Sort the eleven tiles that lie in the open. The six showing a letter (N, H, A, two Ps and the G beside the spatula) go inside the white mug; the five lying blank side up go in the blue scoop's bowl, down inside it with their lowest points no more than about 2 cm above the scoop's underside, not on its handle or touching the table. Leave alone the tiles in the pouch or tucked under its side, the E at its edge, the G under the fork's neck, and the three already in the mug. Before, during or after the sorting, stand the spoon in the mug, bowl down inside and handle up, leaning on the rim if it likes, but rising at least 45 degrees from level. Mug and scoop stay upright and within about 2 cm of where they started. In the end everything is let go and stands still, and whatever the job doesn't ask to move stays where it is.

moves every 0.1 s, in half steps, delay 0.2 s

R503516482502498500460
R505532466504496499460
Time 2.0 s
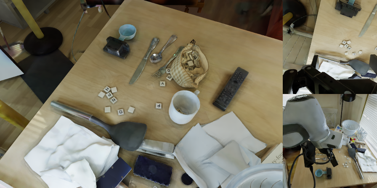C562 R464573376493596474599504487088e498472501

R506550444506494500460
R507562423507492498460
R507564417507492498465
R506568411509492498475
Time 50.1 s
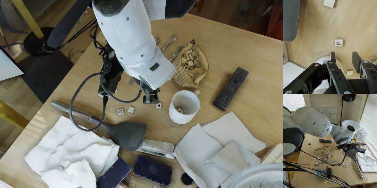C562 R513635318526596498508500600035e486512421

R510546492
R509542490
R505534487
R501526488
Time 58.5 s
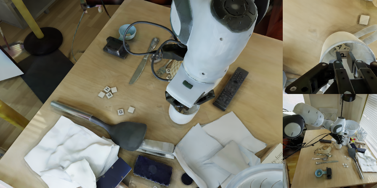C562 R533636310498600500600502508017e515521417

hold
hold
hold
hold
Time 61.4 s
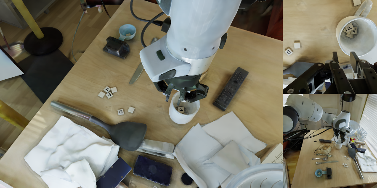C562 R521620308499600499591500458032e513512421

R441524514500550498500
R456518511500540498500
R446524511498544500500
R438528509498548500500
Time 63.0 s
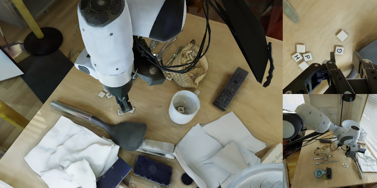C562 R486638313499600501536501407036e505517417

R497534489499520498500
R499530487498514500500
R501526488498510500500
R503524488498508500500
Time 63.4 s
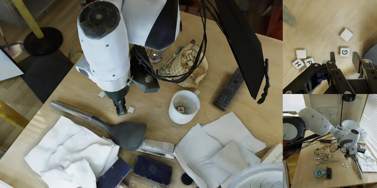C562 R484644314499600501528501404036e504520416

R503524488500508498500
R505522487500508498500
R505518487499508498500
R505516487499506498500
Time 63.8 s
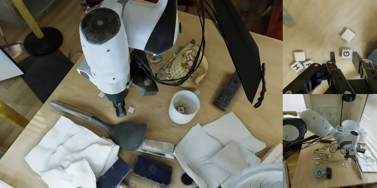C562 R484647314499600501527501404036e504522415

R505516489499506498500
R505512489499506498500
R507508489499506498500
R507506487499506498500
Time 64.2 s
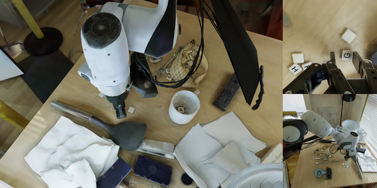C562 R483650314499600501527501404036e505523414

R507504487499506498500
R507504487499506498500
R507504489500506498500
R506504491500506498500
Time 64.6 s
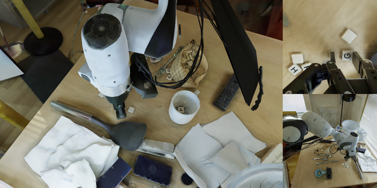C562 R483650313498600500527501404036e505524414

R505502495
R504502499
hold
R503498503
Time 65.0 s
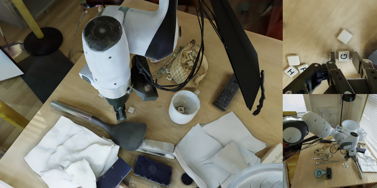C562 R484651312499600500524500403036e505525414

R501498504
R501496504
R501498504
hold
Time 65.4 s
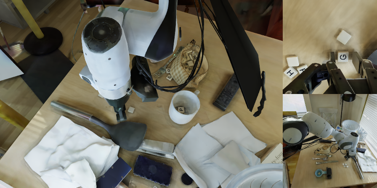C562 R484651312499600500524500403036e504526413

hold
hold
R500500502
R500500502500500500465
R500500502500500500465
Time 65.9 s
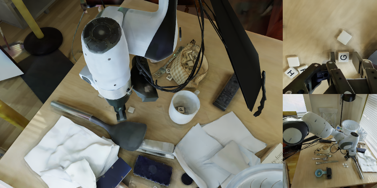C562 R484651312499600501524501403036e504526413

R500500502500500500468
R500500502500500500477
R500500502500500500484
R500500502500500500484
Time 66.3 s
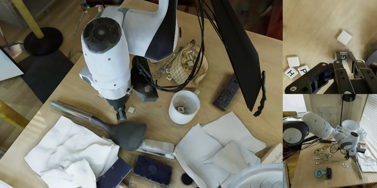C562 R484651312499600501524501403017e504525413

R500500502500500500484
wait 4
R501476502
R501454502
R514422502500486500490
R526396503500474500490
R552392505502460500490
R574398509501450502490
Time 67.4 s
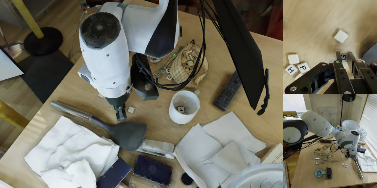C562 R485646311500600500525500403017e504523414

R588420512501446504490
R590440513503446505490
R571462514503456505490
R565466511503456505490
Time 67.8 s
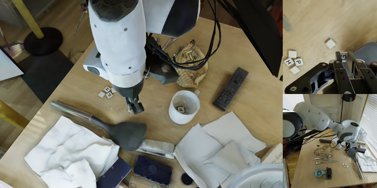C562 R496632309502600499545498411017e506516418

R564466508500454506490
R554468506500460506490
R561462503500458506490
R567460503500456506490
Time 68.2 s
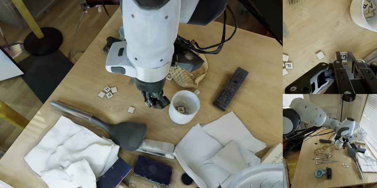C562 R509627310502600500562499421017e510513420

R558462500500460506490
R565462496500458506490
R567464495500456506490
R558470492499460506490
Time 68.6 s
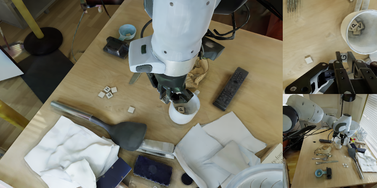C562 R520622311502600500575499434017e513511421

R555500494499456506490
R549528494499454506490
R534536494500462506490
R517552492499470506490
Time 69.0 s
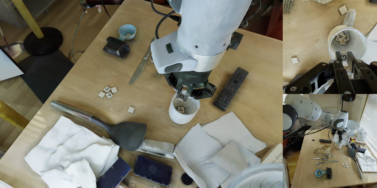C562 R531619311502600501586498449017e515511422

R502556486496478507490
R492556482496482507490
R491542479494486507490
R493538478495488505490
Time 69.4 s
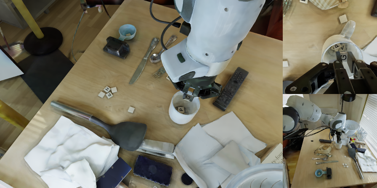C562 R535626313502600503592499460017e516513421

R494532476493490504490
R494530476493492504490
R493528478493494504490
R493522478495494505490
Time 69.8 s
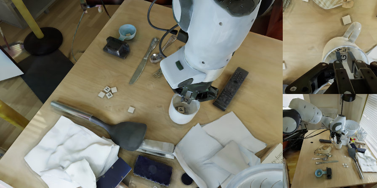C562 R535631313501600503593500462017e516516419

R493522478495494505490
R493522478495494505490
R493524478493494504490
R493522478493494504490
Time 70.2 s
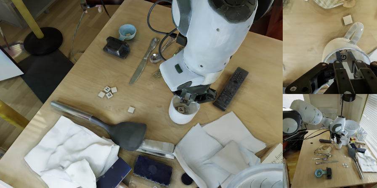C562 R535633313501600503593500462017e517517419

R495518478493494504490
R495514480495494505490
R495510480495494503490
R495508480495494503490
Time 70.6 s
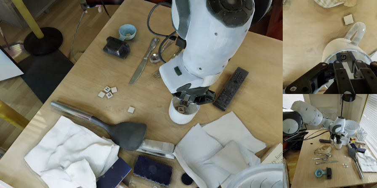C562 R535635313501600503593500462017e517518418

R493508480495494505490
R495508480495494503490
R495506486495496503490
R498504491
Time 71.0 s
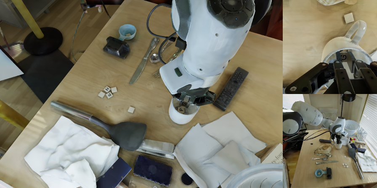C562 R534635312500600502593500464017e517518418

hold
hold
hold
hold
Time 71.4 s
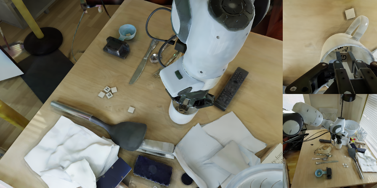C562 R534637310499600500594501465017e517520417

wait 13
R499498504502500500514
R499498504502500500508
R499498504502500500508
hold
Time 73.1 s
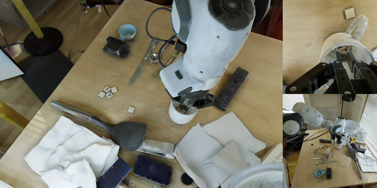C562 R534636310499600500594501465021e517520417

hold
hold
hold
hold
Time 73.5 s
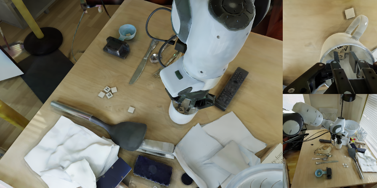C562 R534636310499600500594501465024e517520417

hold
hold
R500478500500506500500
R500456498500514500500
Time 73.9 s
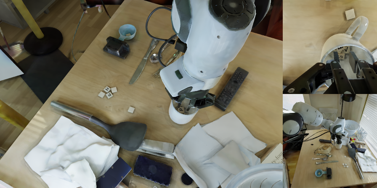C562 R534636311499600501594501465024e517519418

R498420500500526500500
R498392501498534500500
R472400511498540500500
R448418524500540500500
